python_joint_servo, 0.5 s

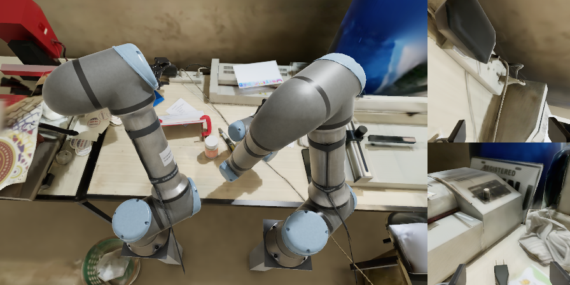R joints -46 -117 -138 -18 22 93, 543 -263 65, 62 -69 -37, -74 -67 0, 88. L joints -58 -120 -108 -36 32 -12, 690 255 120, 50 -69 -53, 37 -39 85, 88. Camera -157 1 948, 51 3 -86, 7 -100 0
right.servo_j([-0.811, -2.050, -2.413, -0.312, 0.386, 1.631])
right.gripper.move(0.088)
left.servo_j([-1.011, -2.088, -1.891, -0.626, 0.562, -0.204])
left.gripper.move(0.088)

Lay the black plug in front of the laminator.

right.servo_j([-0.802, -2.016, -2.415, -0.363, 0.387, 1.652])
right.gripper.move(0.087)
left.gripper.move(0.087)
